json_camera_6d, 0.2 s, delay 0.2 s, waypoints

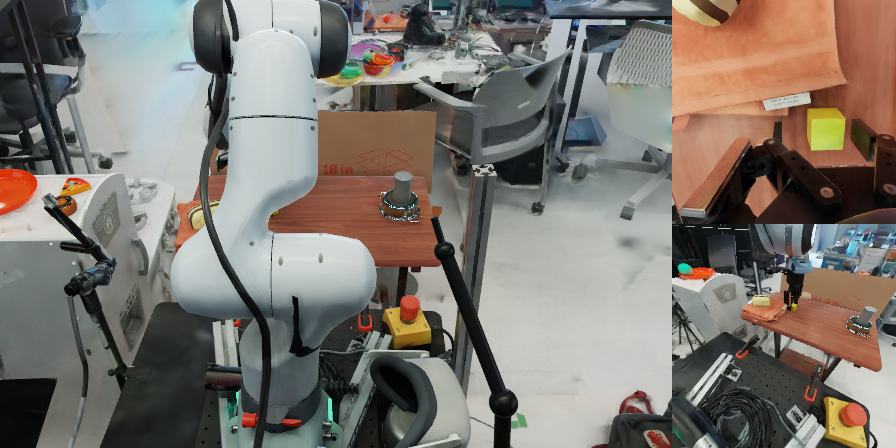R -158 -45 1427, -1 80 60, 7 -60 80, 64. Camera 845, 0 -80 -60
{"arm": {"position": [-0.158, -0.045, 1.427], "rotation": [-0.998, -0.047, 0.048, 0.067, -0.595, 0.801], "gripper": 0.064}}

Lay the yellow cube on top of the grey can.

{"arm": {"position": [-0.158, -0.046, 1.434], "rotation": [-0.997, -0.048, 0.056, 0.074, -0.598, 0.798], "gripper": 0.005}}
